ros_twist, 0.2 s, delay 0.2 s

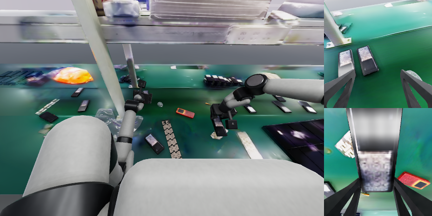R 431 -253 107, 14 1 -99, -2 100 1, 52. L 642 174 102, 88 -20 -42, -25 -97 -7, 80. Base. Camera 65 59 566, 69 0 -72, 0 -100 1

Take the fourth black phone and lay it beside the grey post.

right_twist: {linear: {x: 0.073, y: 0.072, z: 0.004}, angular: {x: 0.00, y: -0.11, z: -0.25}}
right_gripper: {position: 0.034}
left_twist: {linear: {x: -0.022, y: -0.043, z: 0.000}, angular: {x: 0.00, y: -0.07, z: -0.15}}
left_gripper: {position: 0.081}
cmd_vel: {linear: {x: 0.000, y: 0.000}, angular: {z: 0.00}}
